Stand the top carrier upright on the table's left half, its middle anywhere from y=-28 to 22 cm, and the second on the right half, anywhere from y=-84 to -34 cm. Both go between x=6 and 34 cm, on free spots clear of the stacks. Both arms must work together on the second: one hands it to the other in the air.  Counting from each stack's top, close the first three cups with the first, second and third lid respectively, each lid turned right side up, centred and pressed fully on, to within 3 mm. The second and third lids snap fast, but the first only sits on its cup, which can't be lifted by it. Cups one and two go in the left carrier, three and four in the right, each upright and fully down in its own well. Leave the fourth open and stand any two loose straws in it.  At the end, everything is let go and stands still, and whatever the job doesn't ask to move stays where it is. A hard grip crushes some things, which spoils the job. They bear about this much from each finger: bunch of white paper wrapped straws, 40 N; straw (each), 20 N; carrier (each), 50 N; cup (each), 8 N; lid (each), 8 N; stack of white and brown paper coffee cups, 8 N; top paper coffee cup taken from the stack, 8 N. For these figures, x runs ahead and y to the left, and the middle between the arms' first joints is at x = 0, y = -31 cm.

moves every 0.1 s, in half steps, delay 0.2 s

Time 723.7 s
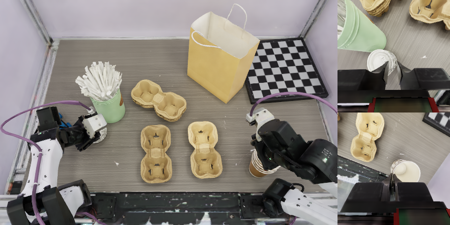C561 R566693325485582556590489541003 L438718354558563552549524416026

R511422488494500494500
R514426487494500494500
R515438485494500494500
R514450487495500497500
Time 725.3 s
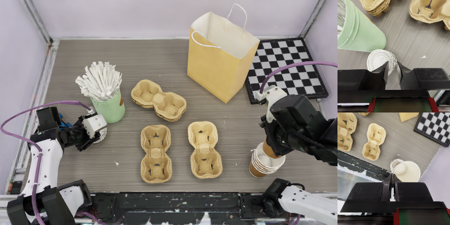C561 R566671325485582555590489541003 L438718354558563552549524416026

R506490494
R506490494
R505490496
R504494497
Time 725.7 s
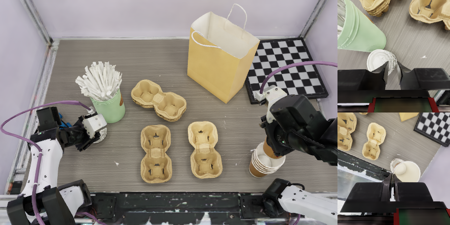C561 R566670325485582555590489541003 L438718354558563552549524416026

hold
hold
hold
hold
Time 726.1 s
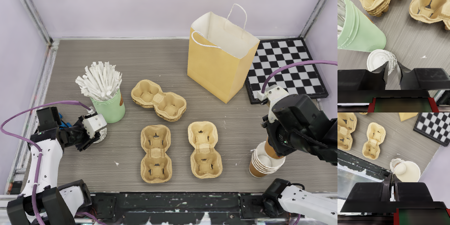C561 R566669324485582555590489541003 L438718354558563552549524416026

hold
R469498506502496501500 L500500500500500500479
R440496513502492501500 L500500500500500500479
R441496511502492501500 L500500500500500500486
R433498518504496502500
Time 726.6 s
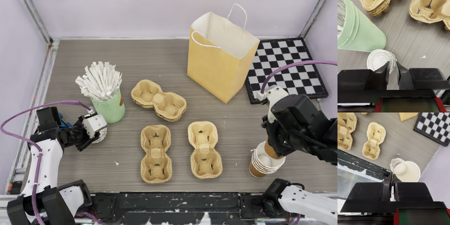C561 R563669324483582554589488545003 L438718354558563552549524416003

R428496522507498504500
R414492523510494508500
R400496527510492508500
R399504529510494508500
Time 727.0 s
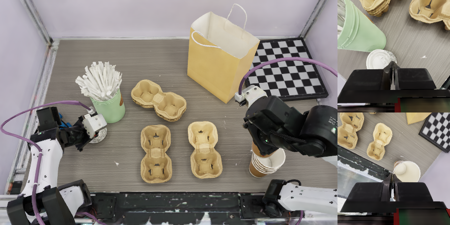C561 R553670326483584552585486551003 L438718354558563552549524416003

R402506528509492509500
R403510526510492510500
R402512528509490512500
R401514525509490512500
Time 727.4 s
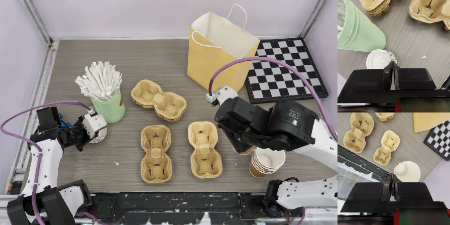C561 R539673329482584551582484555003 L438718354558563552549524416003

R400518525509488509500 L500496500
R400522525510486508500 L500492500
R399522522510486508500 L500488500
R400520525509484509500 L499476502
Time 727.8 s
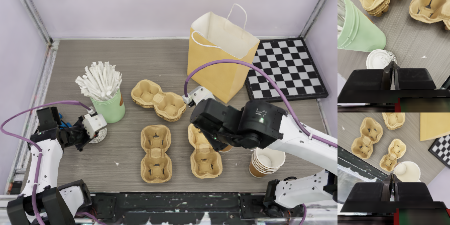C561 R526678332479583551579483559003 L438718353558563551549523416003

R400518525509484509500 L498466504
R398516524509484509500 L496456507
R394516522509482509500 L496444511
R394516519509480509500 L496440511
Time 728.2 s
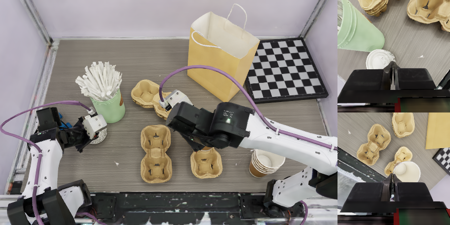C561 R513684335477583551575482563003 L438717352559564550549522415003

R395516520509480509500 L497440510
R398518519506482510500 L498454508
R399516517506482510500 L497468505
R408516513506482510500 L498480504
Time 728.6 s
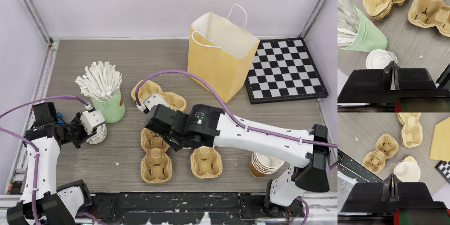C561 R499690338474582551570480568003 L438710353558563551549523416003

R427508508504484509500 L499480506
R441508504503486511500 L497480510506500501500
R448506503503490511500 L496478511506500501500
R452506503501490510500 L496480511506500501500
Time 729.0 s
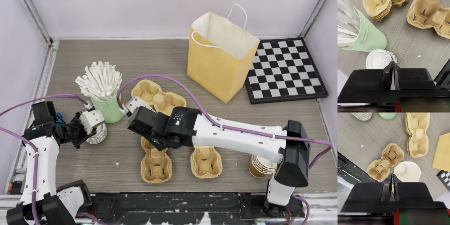C561 R489694340472581551567479571003 L438710352559564550549521415003

R456508501502492508500 L497486510
R461506501501492507500 L498494504
R464502499502492508500
R466498499501492510500
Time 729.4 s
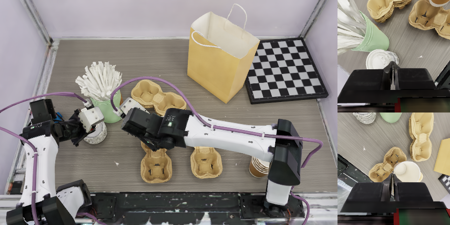C561 R485698341471581550566479572003 L438708354558563552549524416003

R466498499501492510500
R467500498501492507500
R471500498501492507500
R476496498501494507500
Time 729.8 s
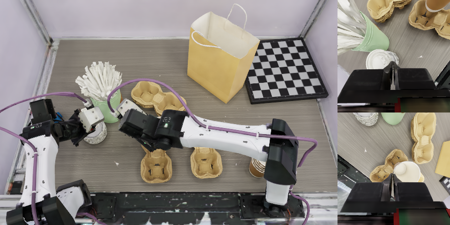C561 R483699342469581551565479573003 L438708354558563552549524416003

R480490496501494507500
R482488495501494507500
R484488496501494507500
R484490496501494507500
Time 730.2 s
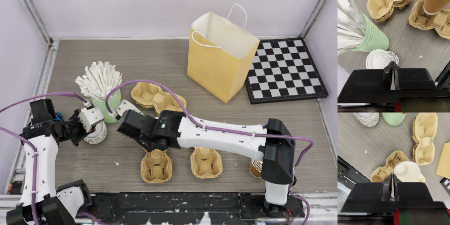C561 R482700342469581550565479573003 L438708354558563551549524416003

R486490497501494507500
R490492497500496504500
R495494497
R498494499
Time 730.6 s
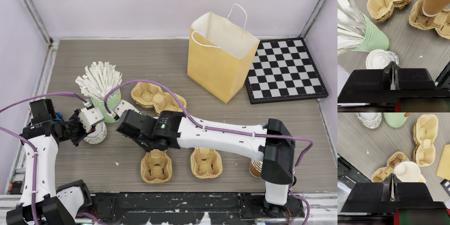C561 R480700341466580550564481575003 L438708354558563551549524416003

R500494500
R500494500
R502496501
hold
